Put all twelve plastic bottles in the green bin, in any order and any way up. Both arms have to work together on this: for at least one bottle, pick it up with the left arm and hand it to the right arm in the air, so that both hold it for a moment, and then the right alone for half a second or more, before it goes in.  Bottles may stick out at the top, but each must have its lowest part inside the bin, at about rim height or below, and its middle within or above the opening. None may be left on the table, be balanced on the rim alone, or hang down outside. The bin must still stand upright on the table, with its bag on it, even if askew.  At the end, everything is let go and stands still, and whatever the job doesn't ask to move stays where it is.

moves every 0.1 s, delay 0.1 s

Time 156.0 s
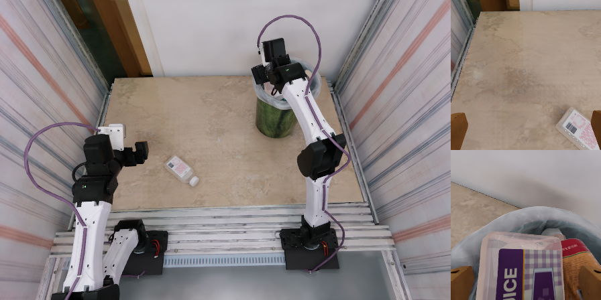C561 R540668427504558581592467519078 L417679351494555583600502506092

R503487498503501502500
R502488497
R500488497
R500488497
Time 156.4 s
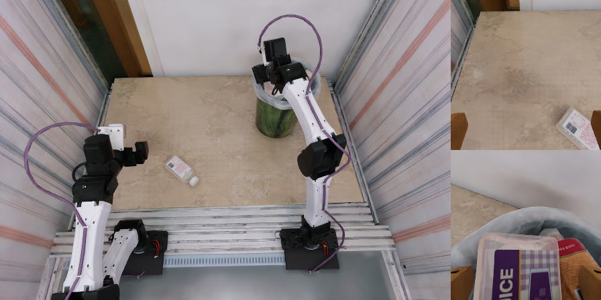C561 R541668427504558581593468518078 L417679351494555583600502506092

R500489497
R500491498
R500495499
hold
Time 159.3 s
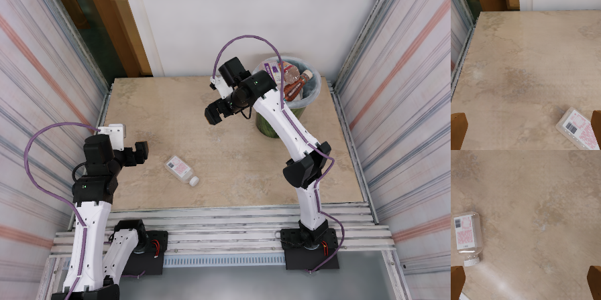C561 R494682382459586529576515563092 L417679351494555583600502506092

R458555467488501502500
R455552471501500489500
R441537470512496484500
R434535469517494482500
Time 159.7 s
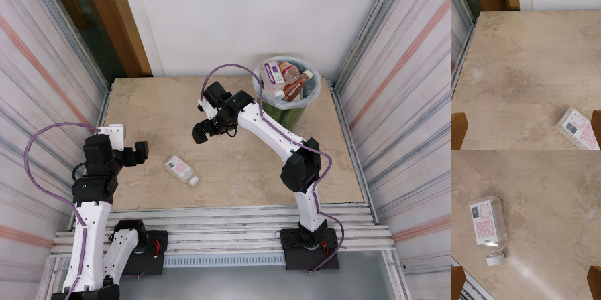C561 R479698371456588518575525562092 L417679351494555583600502506092

R438543470516493483500
R446547470515494485500
R476557475506495484500
R500564480497495482500
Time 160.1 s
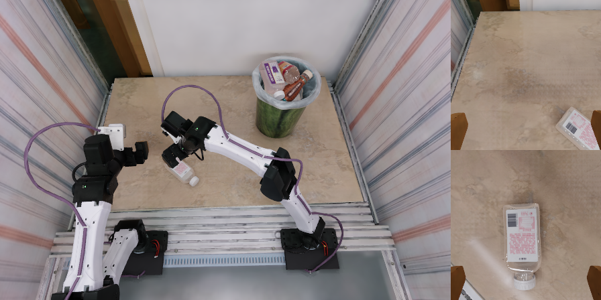C561 R455706357461589526566507574092 L417679351494555583600502506092

R513553491495498484500
R518543499496500486500
R517536500496500488500
R517533499497500488500
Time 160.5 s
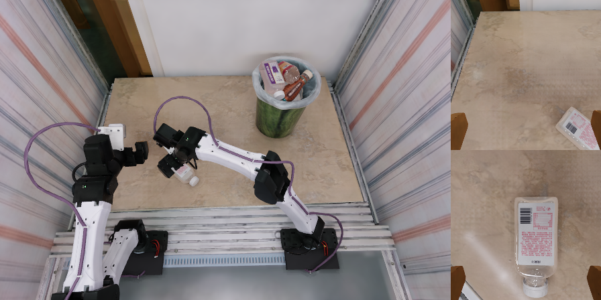C561 R453712353465590524564505576092 L417679351494555583600502506092

R517532499497500489500
R516533499497500489500
R514529499497500490500
R510519500498500493500
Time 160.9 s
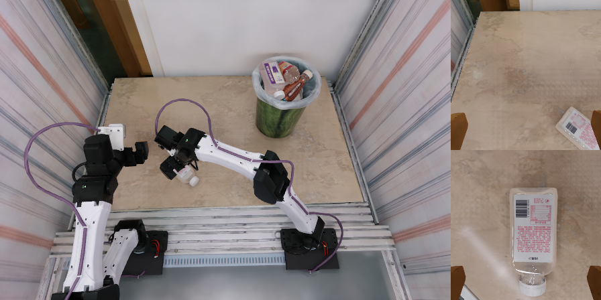C561 R454717353469592523564503576092 L417679351494555583600502506092

R508509499499500495500
R506501498500500497500
R504499499
R503499499
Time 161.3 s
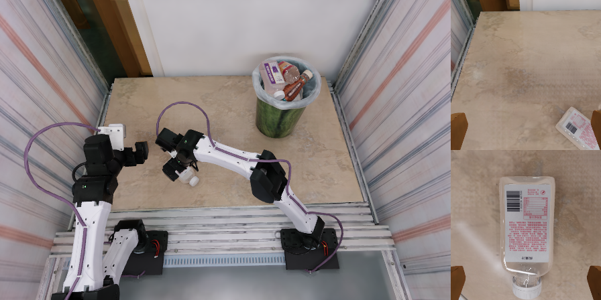C561 R456721353473594522565501576092 L417679351494555583600502506092

R501499498
R501498499
R500497499
R499497499
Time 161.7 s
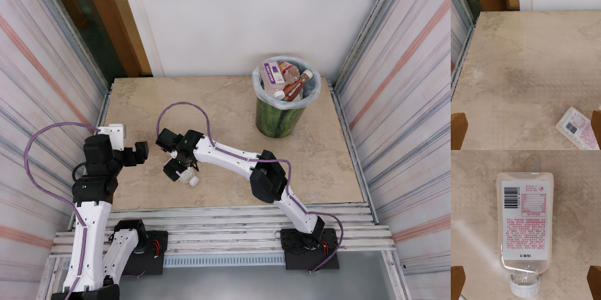C561 R457721353474594522565500576092 L417679351494555583600502506092

R499497499
R499497499
R499497500
R499497500
R499497500
R494514504
R488532509501500502500
R485549514
R482562518
R483558519
R485547519501500502500
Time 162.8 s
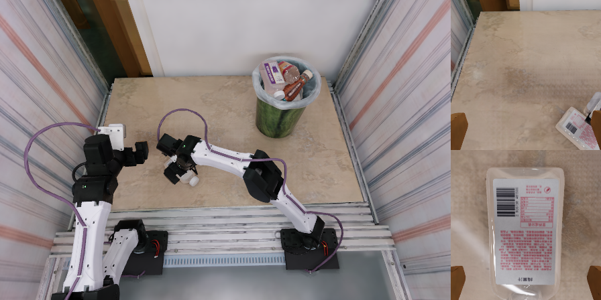C561 R455733355476595521564500576092 L417679351494555583600502506092

R485532518501500503500
R484524516501500504500
R484514513502500505460
R487509510502499505460
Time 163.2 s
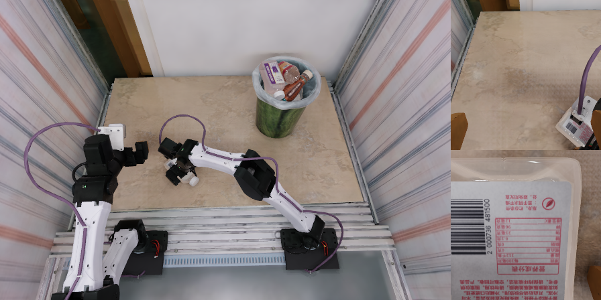C561 R454743358477595521565499576083 L417679351494555583600502506092

R490509507501499503460
R492509506501499503460
R492509506501500502460
R492509506501500502460
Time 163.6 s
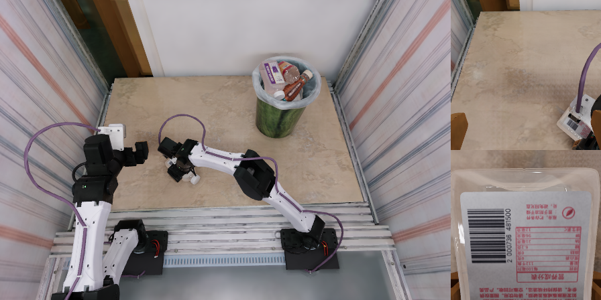C561 R453743359476595521565500576062 L417679351494555583600502506092

R498489498497499501490
R506469490493497499490
R517453490484495505490
R526441491477494512490
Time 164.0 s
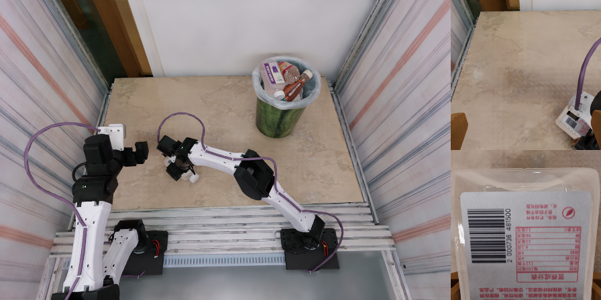C561 R452741360474594520564501577062 L417679351494555583600502506092

R541435508476496522490
R549423523479499530490
R556415532489505530490
R555413537497509528490
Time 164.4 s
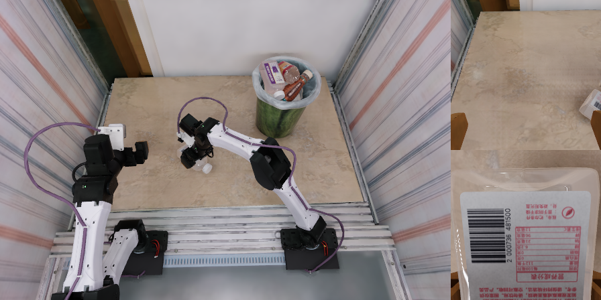C561 R468731368462592501565526571062 L417679351494555583600502506092

R558405529507518513490
R559398523514525499490
R554394513517528494490
R553393510519530494490
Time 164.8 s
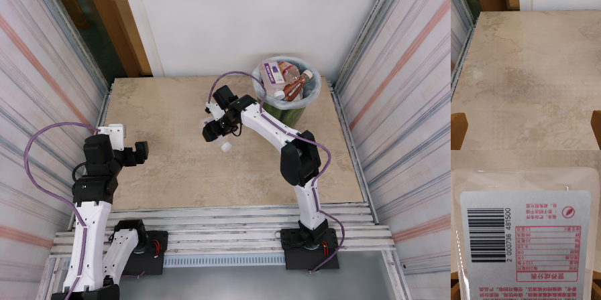C561 R488709383454587517576529558062 L417679351494555583600502506092

R557398509518531497490
R561403509517532500490
R564406511517533503490
R565407510519534505490
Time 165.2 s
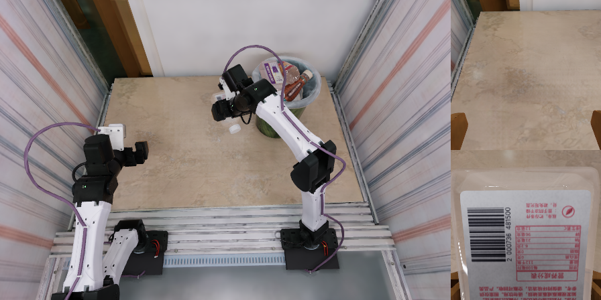C561 R501681389464582545590517540062 L417679351494555583600502506092

R565411512519532508490
R566414515519531511490
R568419526521530515490
R569423534523529517490
